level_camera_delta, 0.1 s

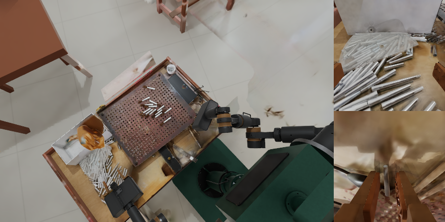R 151 996 231, -23 97 10, -44 -1 -90, 12. L -249 940 -57, -62 36 70, 76 3 65, 72. Camera 1016, 0 96 26, 100 0 0

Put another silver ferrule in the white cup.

R500502501500500499499 L500498501
